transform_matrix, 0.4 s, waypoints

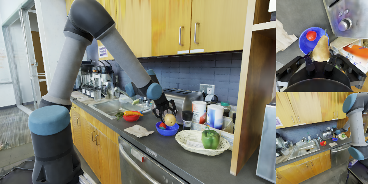R 579 -25 100, 26 -34 -91, 81 -44 39, 60. Camera -55 -538 416, 61 77 -19, 78 -63 -2
matrix: 0.528 0.810 0.256 0.579 0.834 -0.437 -0.338 -0.025 -0.161 0.392 -0.906 0.100; gripper: 0.060

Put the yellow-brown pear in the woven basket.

matrix: 0.529 0.808 0.260 0.537 0.833 -0.437 -0.338 -0.023 -0.160 0.396 -0.904 0.167; gripper: 0.020
